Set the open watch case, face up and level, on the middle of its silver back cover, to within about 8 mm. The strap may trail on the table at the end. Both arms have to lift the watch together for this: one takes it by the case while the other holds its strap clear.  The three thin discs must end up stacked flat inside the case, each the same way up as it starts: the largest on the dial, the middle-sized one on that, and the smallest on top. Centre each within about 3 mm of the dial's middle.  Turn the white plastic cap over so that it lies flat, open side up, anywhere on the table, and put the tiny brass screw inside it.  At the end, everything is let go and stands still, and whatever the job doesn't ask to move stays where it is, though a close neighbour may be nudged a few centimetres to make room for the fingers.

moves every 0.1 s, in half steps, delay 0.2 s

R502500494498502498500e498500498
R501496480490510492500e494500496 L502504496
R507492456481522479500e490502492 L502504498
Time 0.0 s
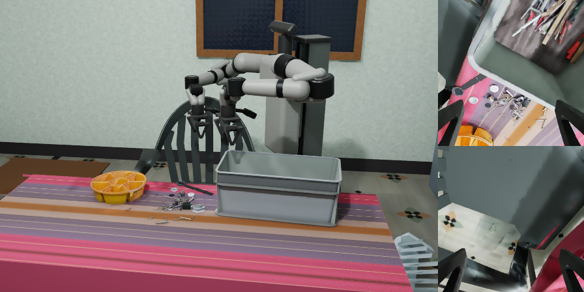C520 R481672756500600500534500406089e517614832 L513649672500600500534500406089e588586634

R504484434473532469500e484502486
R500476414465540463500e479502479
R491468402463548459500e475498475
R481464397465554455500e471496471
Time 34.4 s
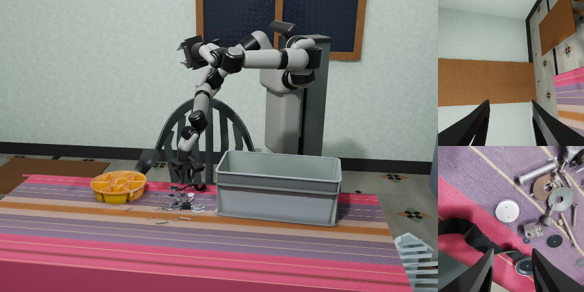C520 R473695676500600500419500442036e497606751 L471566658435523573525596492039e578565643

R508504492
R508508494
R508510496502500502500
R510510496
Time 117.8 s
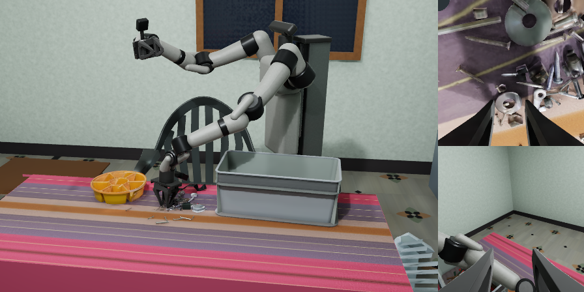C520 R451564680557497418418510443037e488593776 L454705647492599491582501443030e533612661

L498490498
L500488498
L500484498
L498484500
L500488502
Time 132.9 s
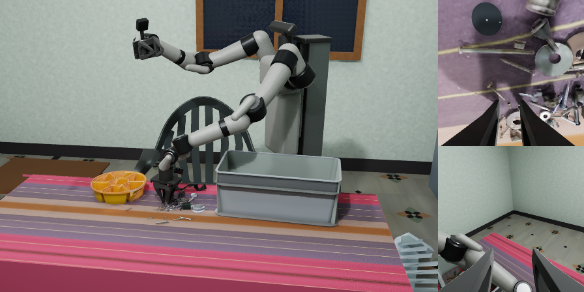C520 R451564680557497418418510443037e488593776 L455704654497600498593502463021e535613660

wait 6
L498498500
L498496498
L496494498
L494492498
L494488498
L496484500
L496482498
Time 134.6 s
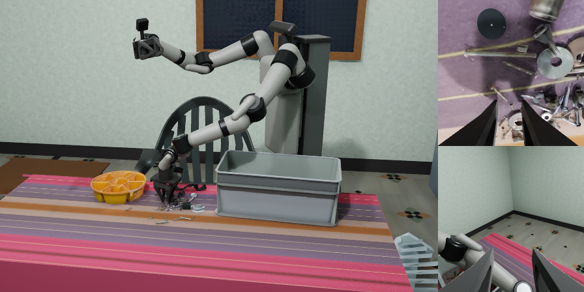C520 R451564680557497418418510443037e488593776 L455704655498600499593502463023e535612660

L496490498
L496490498
L496490498
L496494498
L500498500
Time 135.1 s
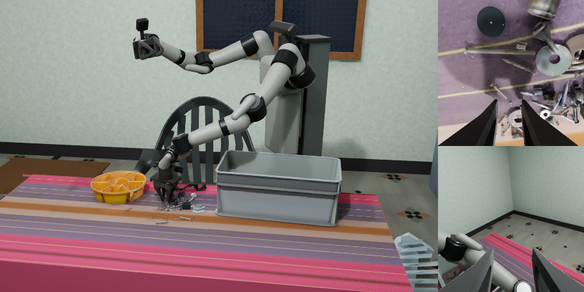C520 R451564680557497418418510443037e488593776 L455703654498600499593502463023e535612659

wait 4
L500498500500486500496
L502500500500472500500
L502500498500468500492
L504502496500468500495
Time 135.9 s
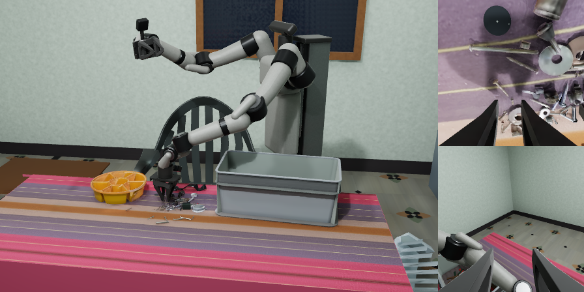C520 R451564680557497418418510443037e488593776 L454702655498600499595502470021e536612659

L506504498500466500493
L506504500500466500495
L504506500500480500500
L506512500
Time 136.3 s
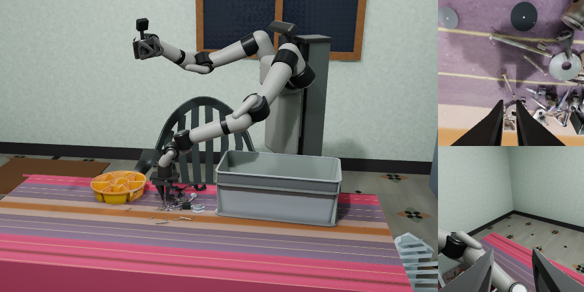C520 R451564680557497418418510443037e488593776 L454701654497600498600503494011e538612657

L506516500
L504514500
L500510500
L500510500
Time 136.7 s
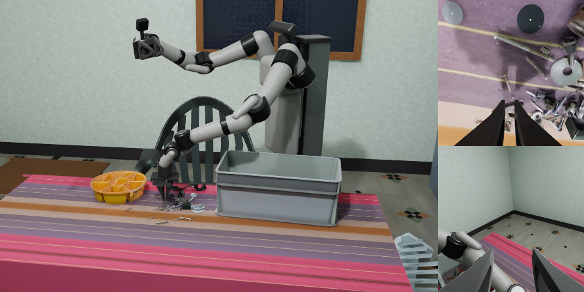C520 R451564680557497418418510443037e488593776 L454702654497600498600503499009e538612657

L502510496
L500508500
L500506500
L500506500
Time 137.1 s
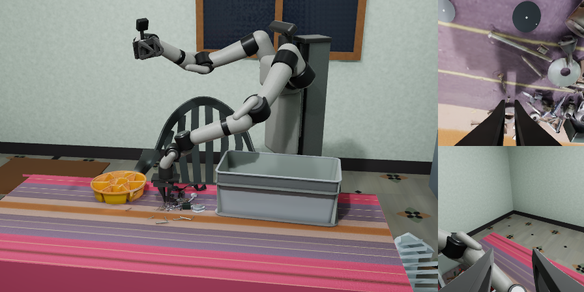C520 R451564680557497418418510443037e488593776 L455703654498600498600502499009e538613657

L500506498
L500504500
hold
hold
hold
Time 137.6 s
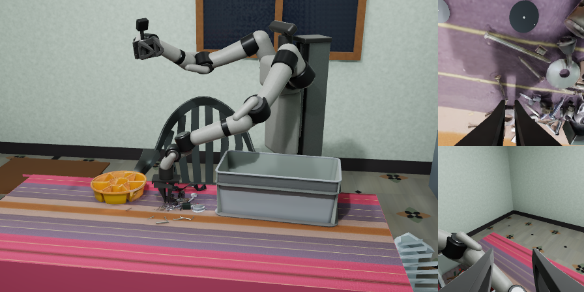C520 R451564680557497418418510443037e488593776 L455703654499600498600501499009e538613657

L496502500
L496502500
L496504500
L498504498
hold
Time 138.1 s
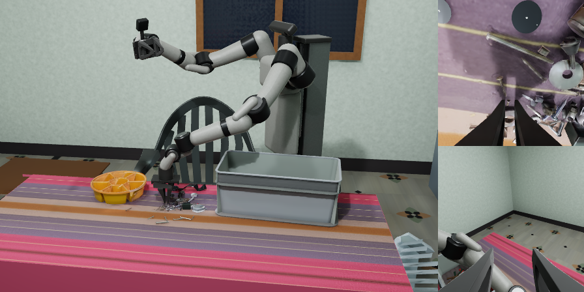C520 R451564680557497418418510443037e488593776 L455704654498600497600502499009e538613658

hold
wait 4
L498502500
L498504500
L500506502
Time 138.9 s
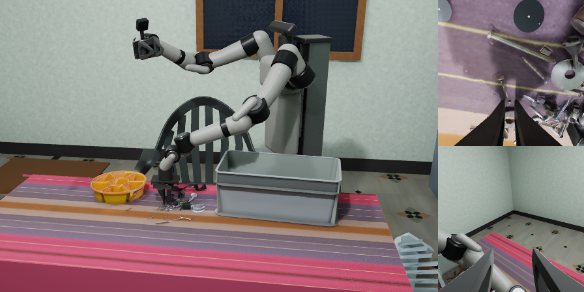C520 R451564680557497418418510443037e488593776 L455704653498600497600502499009e537613658

L500506502
L500506500
L498504500
hold
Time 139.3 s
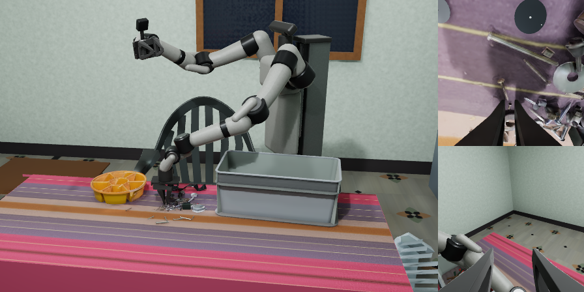C520 R451564680557497418418510443037e488593776 L454705653498600497600502499009e537614658

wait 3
L500502502
L500504502
L502504502500500500495
L502502502500500500495
L502504502500500500495
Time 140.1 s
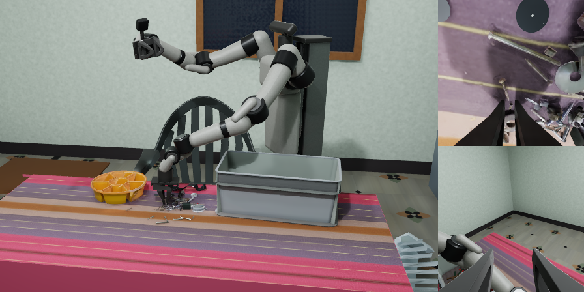C520 R451564680557497418418510443037e488593776 L454706653498600497600502499007e537614659

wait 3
L502502500500500498507
hold
L502502502
L504502500
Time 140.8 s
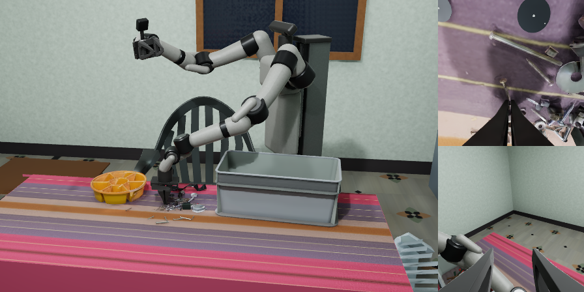C520 R451564680557497418418510443037e488593776 L454706653498600497600502499002e537614659

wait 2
L500498500
L500496498
L500494498
L500492498
L500490498
L498486496
L498482498
L498482498
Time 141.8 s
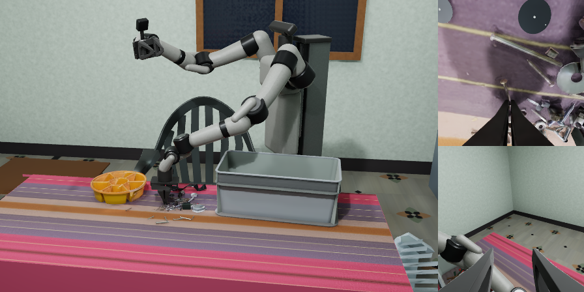C520 R451564680557497418418510443037e488593776 L454706653498600497600502499002e537614659

L496480500
L500482494
L498482494
L496484494
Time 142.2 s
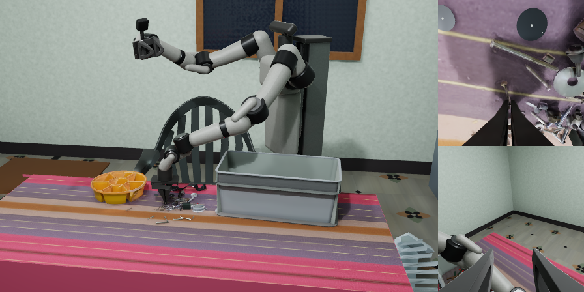C520 R451564680557497418418510443037e488593776 L454705655499600499600501499002e537614659

L496488496
L498488496
L498488496
L496488498
L496492496
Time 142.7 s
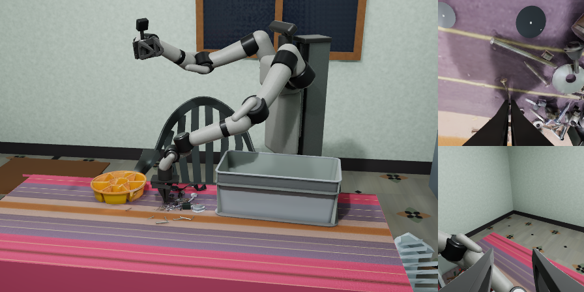C520 R451564680557497418418510443037e488593776 L454704654499600498600501499002e537614658

L498496498
hold
hold
L502486500
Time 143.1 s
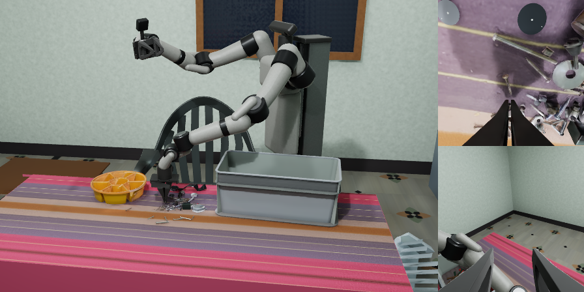C520 R451564680557497418418510443037e488593776 L454703654499600498600501499002e537613658

L504476502
L502468500
L502478498
L508484502
L514486506
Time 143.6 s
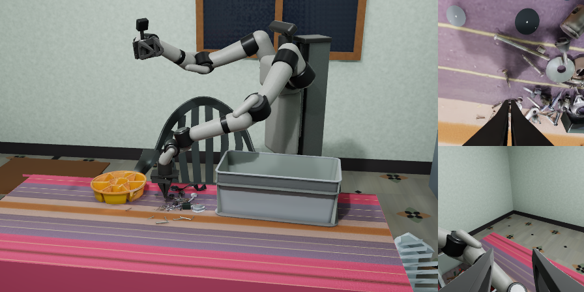C520 R451564680557497418418510443037e488593776 L454698655498600498600502499002e539611656

L520490511
L522494511
L526498513
L524498513
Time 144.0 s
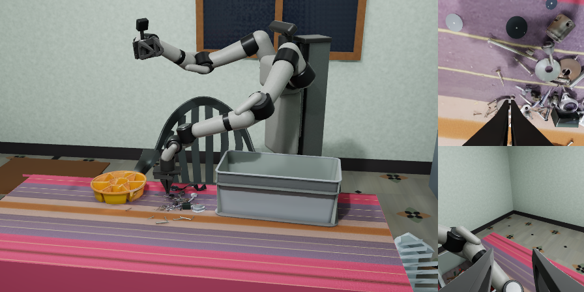C520 R451564680557497418418510443037e488593776 L457696657499600498600501499002e541609653

L512498506
L512500506502500504500
L516500512
L522502515
